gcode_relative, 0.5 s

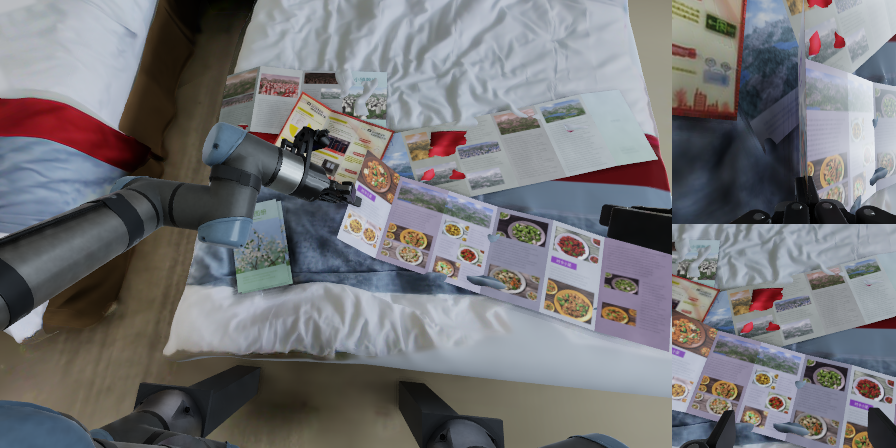R 380 -359 430, 48 -1 -88, 2 -100 2, 88. L 502 -59 101, 0 -72 -70, -18 -68 71, 2. Camera 256 -61 738, 29 6 -96, 8 -100 -4

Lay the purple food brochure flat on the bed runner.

T2 G91 G1 X-103.6 Y17.6 Z-0.1 A-0.1 B-0.1 C6.7 S0.3
